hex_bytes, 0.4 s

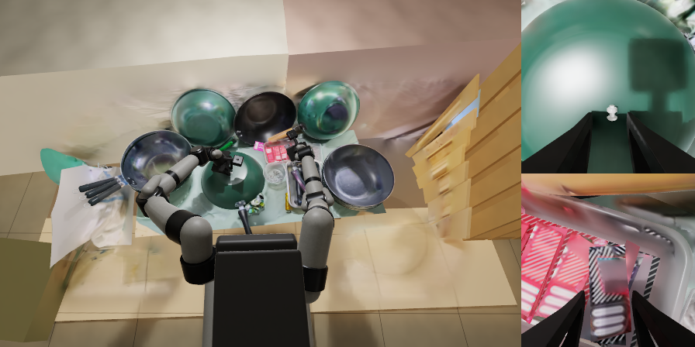R 173 1283 784, -25 83 49, 88 -1 47, 42. L -133 1204 629, 36 93 -8, -23 0 -97, 32. Camera 1313, 1 89 46, 100 -1 0

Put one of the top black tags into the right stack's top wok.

7FA7FA7F280080080089A800800800800800800A58
